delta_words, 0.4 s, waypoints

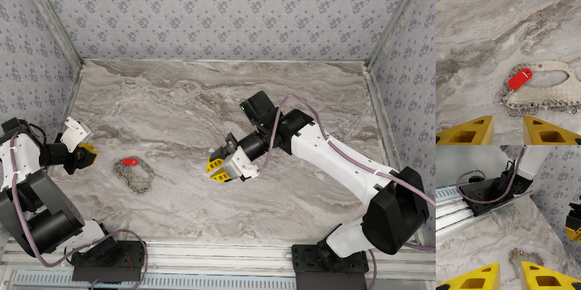R -25 673 310, -83 40 -38, -55 -60 57, 14. L -367 779 428, 50 73 47, 69 0 -73, 18. Camera 925, -1 87 50, 100 1 0

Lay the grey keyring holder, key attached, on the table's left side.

R tipaway 0 open 1 L right 4 up 7 away 1 tipaway 1 tipright 1 open 1
